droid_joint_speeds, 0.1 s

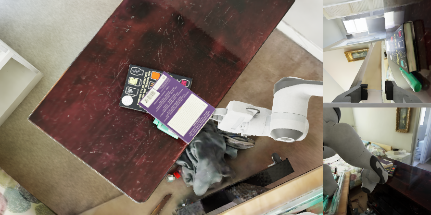R joints -69 49 45 -143 89 122 -36, 442 68 121, 56 83 1, -15 11 -98, 24. Camera 375 269 1340, 12 -5 -99, -41 -91 0

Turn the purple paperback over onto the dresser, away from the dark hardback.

[0.04, -0.42, 0.27, -0.20, -0.04, -0.08, 1.83, 1.00]
